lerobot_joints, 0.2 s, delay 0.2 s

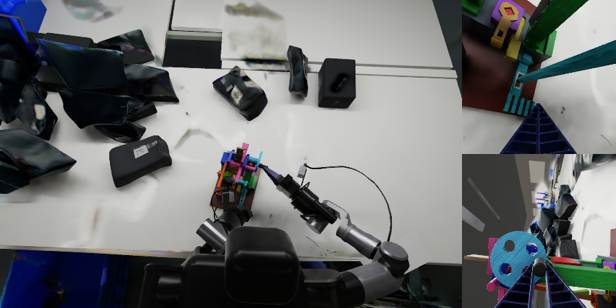R joints -29 -68 56 -106 -50 -30 -1, 438 -91 225, 68 73 6, 11 -3 -99, 16. L joints -1 7 -39 -135 176 -81 -140, 307 -26 88, 58 -38 -72, 3 -87 49, 0. Camera 55 48 1298, 38 0 -93, 4 -100 2
{"right_j1.pos": -29.3, "right_j2.pos": -67.6, "right_j3.pos": 56.0, "right_j4.pos": -106.2, "right_j5.pos": -50.2, "right_j6.pos": -29.9, "right_j7.pos": -0.7, "right_grip.pos": 15, "left_j1.pos": -0.6, "left_j2.pos": 6.6, "left_j3.pos": -39.1, "left_j4.pos": -134.6, "left_j5.pos": 176.1, "left_j6.pos": -81.1, "left_j7.pos": -140.1, "left_grip.pos": 0}

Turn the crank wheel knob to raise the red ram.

{"right_j1.pos": -27.1, "right_j2.pos": -68.4, "right_j3.pos": 54.8, "right_j4.pos": -109.2, "right_j5.pos": -51.2, "right_j6.pos": -29.2, "right_j7.pos": -2.8, "right_grip.pos": 10, "left_j1.pos": -0.6, "left_j2.pos": 6.6, "left_j3.pos": -39.1, "left_j4.pos": -134.6, "left_j5.pos": 176.1, "left_j6.pos": -81.1, "left_j7.pos": -140.1, "left_grip.pos": 0}
